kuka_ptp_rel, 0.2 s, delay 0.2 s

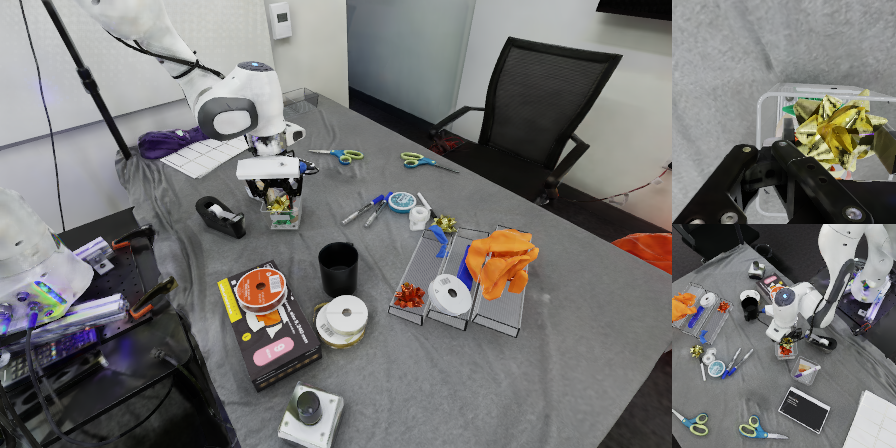R joints -7 22 0 -134 1 155 -64, 506 -60 75, -2 1 -100, -82 57 2, 59. Camera 258 -721 617, 40 63 -67, 82 -57 -5

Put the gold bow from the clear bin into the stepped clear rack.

PTP_REL {A1 0.04, A2 -0.04, A3 -0.01, A4 -0.11, A5 -0.18, A6 0.15, A7 0.31}
GRIP(15.9)
